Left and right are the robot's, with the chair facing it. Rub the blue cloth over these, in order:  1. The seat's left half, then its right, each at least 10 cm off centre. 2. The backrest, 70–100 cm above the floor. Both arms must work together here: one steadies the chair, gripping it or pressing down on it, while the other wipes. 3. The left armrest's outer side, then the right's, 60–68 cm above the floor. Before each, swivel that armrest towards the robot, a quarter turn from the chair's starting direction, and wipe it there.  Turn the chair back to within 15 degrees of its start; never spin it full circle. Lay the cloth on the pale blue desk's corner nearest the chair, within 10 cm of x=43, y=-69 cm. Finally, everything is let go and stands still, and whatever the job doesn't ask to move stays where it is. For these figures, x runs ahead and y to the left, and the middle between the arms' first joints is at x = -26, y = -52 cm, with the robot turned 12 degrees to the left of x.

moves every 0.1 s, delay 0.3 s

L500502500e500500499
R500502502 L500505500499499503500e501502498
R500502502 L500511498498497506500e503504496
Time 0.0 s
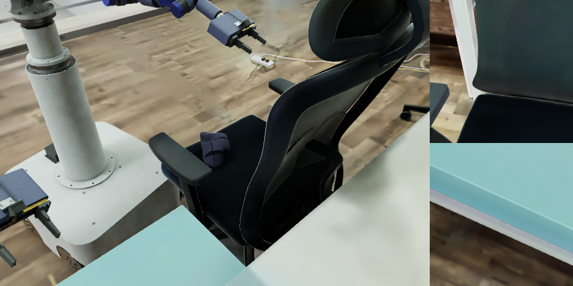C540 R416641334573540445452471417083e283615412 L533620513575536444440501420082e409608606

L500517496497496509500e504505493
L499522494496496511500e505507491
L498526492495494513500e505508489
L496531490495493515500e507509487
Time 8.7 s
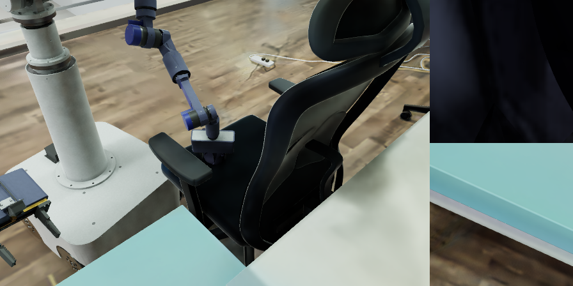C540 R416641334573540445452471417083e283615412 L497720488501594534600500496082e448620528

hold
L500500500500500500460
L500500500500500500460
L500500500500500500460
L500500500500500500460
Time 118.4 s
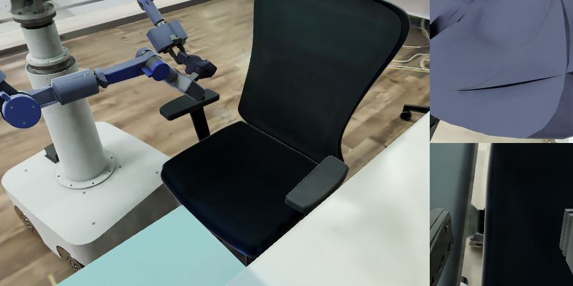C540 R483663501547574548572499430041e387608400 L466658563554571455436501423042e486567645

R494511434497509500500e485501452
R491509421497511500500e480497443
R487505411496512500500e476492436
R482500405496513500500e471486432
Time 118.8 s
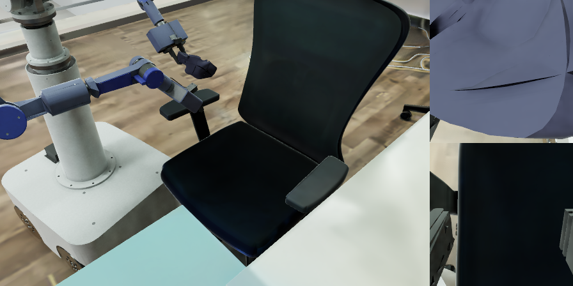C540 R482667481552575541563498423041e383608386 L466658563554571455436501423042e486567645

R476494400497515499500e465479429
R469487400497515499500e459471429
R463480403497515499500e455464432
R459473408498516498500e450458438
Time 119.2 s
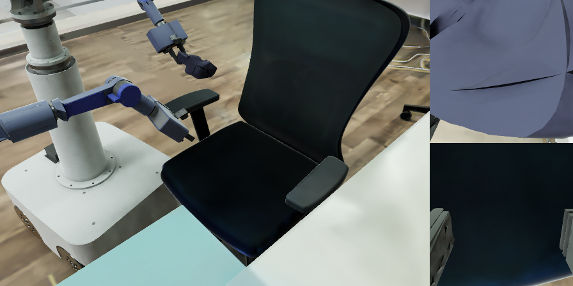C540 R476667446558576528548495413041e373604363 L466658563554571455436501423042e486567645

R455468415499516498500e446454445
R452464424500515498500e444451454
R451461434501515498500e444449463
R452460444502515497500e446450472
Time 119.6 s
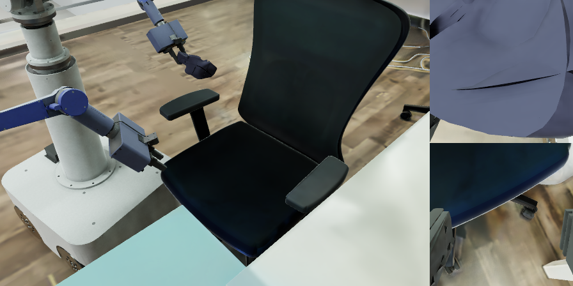C540 R460657407565575512526493404041e354589335 L466658563554571455436501423042e486567645

R454462456502513497500e448454481
R459465466502512498500e454459489
R464469474502511498500e460465494
R471475481501508498500e467472498
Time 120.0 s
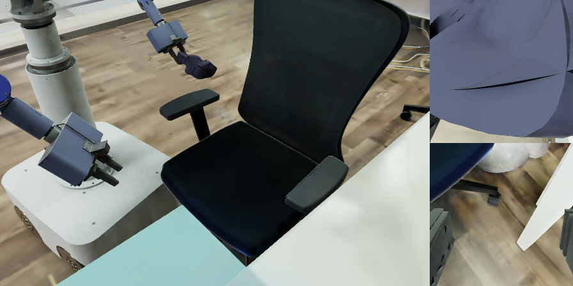C540 R440640380569573499503496400041e332568320 L466658563554571455436501423042e486567645

R479482488501506498500e476479500
R488490493501504499500e487488500
R496496498e495495500
hold
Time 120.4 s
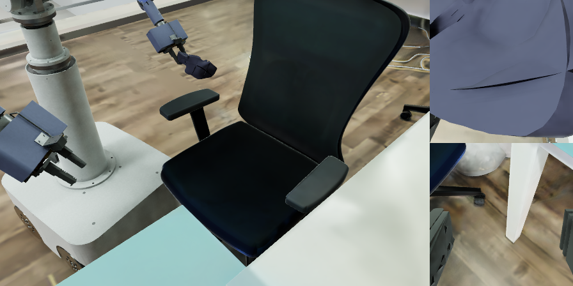C540 R425627370570570491487499401041e316554316 L466658563554571455436501423042e486567645

hold
hold
hold
L498501494
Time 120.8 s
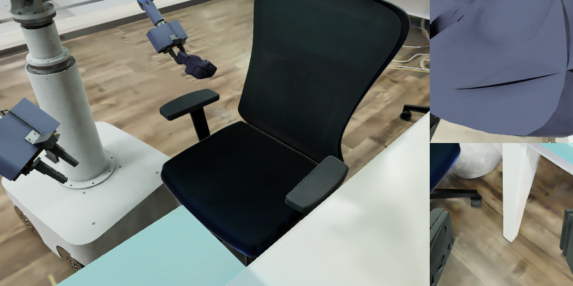C540 R424626369570570490486499401041e313552316 L466658563554571455436501423042e486568645

L497502489
L496501487
L496501487
L496502487
L496502487
L496502488
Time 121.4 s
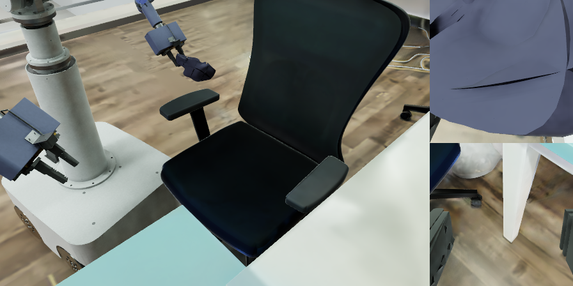C540 R424626369570570490486499401041e313552316 L464659559554571455435501424042e484571644

L497501491
L498501492
L498501492
L498501492
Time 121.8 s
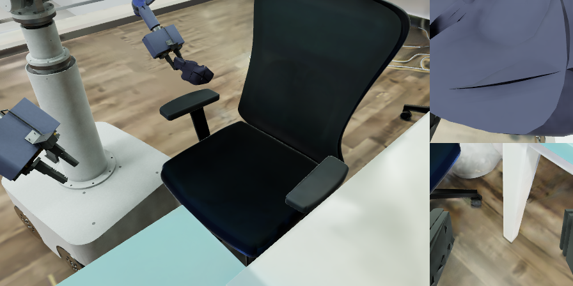C540 R424626369570570490486499401041e313552316 L462660554554571455435501424042e482576643

L498501492
L498500493
L498501494
L498501494
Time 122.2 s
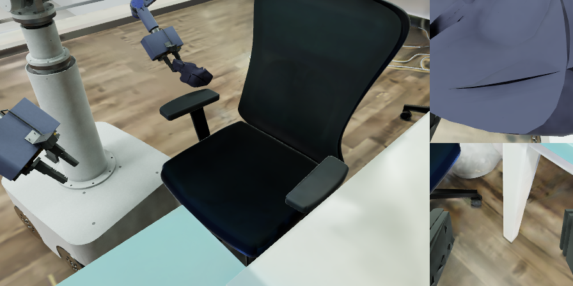C540 R424626369570570490486499401041e313552316 L462661551554571455435501424042e480579641

L498500495
L499500496
L499501496
L499501496
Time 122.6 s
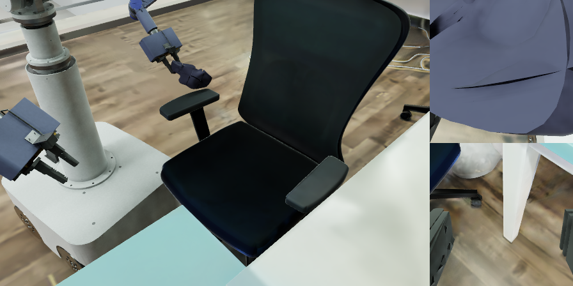C540 R424626369570570490486499401041e313552316 L461661548554571455435501424042e479582640

L499500496
L499500497
L499501497
L499501497
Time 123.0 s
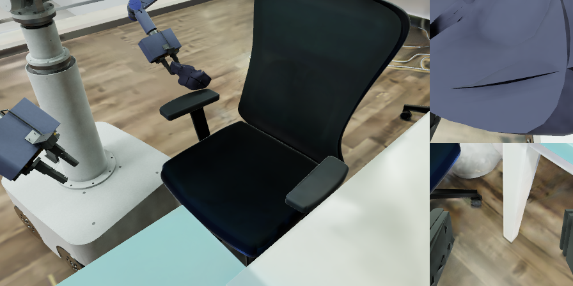C540 R424626369570570490486499401041e313552316 L460661546554571455435501424042e478583640

L499500497
L499500497
L500500497
L500500496
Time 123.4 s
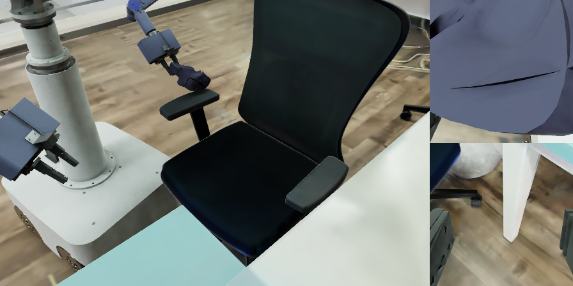C540 R424626369570570490486499401041e313552316 L460661545554571455435500424042e478584639

L499501496
L499501498
hold
hold
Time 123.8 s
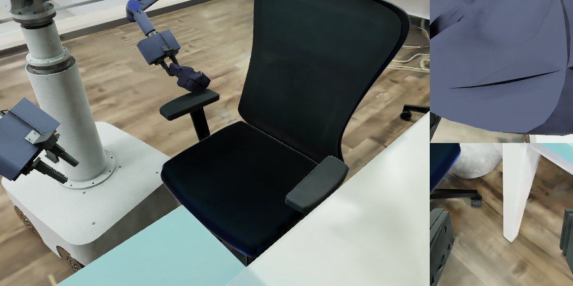C540 R424626369570570490486499401041e313552316 L459661543554571455435500424042e477586638

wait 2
L500501500
L500502500
L500503500
L500504500
L500504499
L500503499
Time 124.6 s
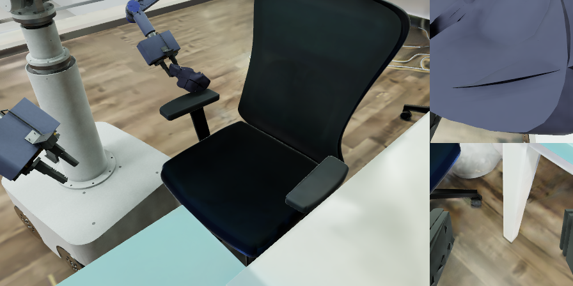C540 R424626369570570490486499401041e313552316 L459662543554571455435501424042e477586638

L500503500
L500503500
L500504500
L500504500
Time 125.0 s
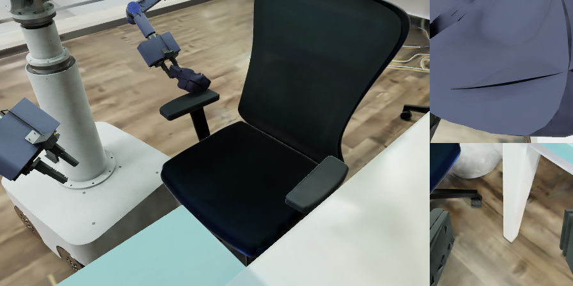C540 R424626369570570490486499401041e313552316 L460663543555571455435501424042e477587638

L500503500
L500503499
L500504499
L500504500
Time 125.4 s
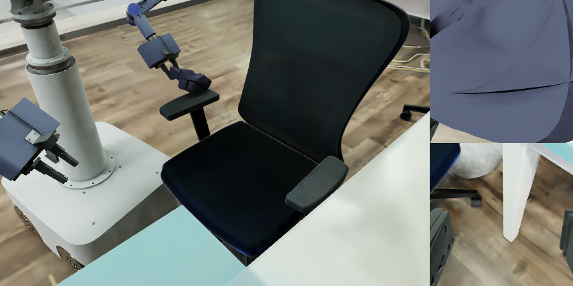C540 R424626369570570490486499401041e313552316 L460665543555571455435501424042e477587637

L500503500
L500503500
L500504500
L500504499
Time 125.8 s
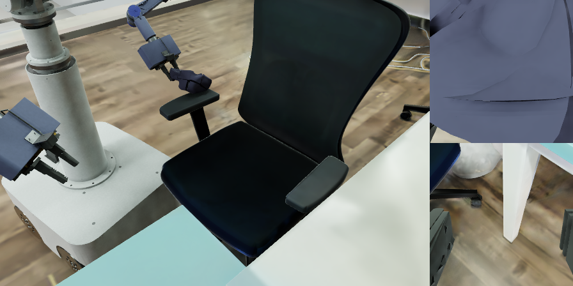C540 R424626369571570490486499401041e313552316 L460666543555571455435501424042e477588637

L500503499
L500503500
L500504500
L500504500
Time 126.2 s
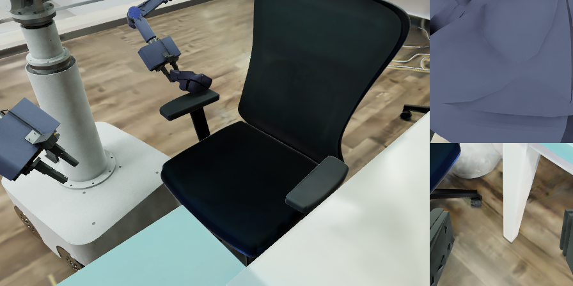C540 R424626369571570490486499401041e313552316 L460668543555571455435501424042e477588636

L500503500
L500503500
L500504499
L500504499
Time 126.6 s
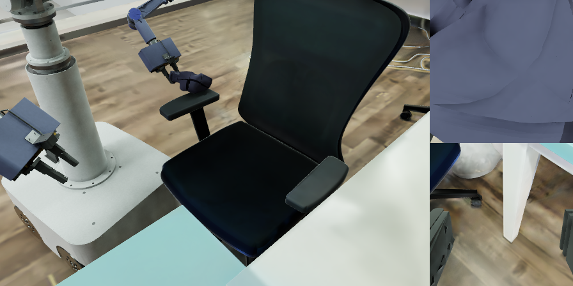C540 R424626369571570490486499401041e313552316 L460669543555571455435501424042e477589636

L500503500
L500503500
L500504500
L500504500
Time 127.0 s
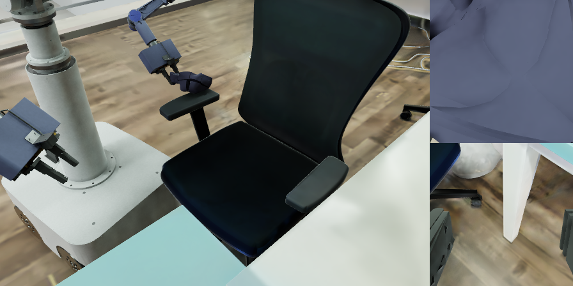C540 R424626369571570490486499401041e313552316 L460670543555571455435501424041e477589636

L500503500
L500503499
L500503499
L500504500
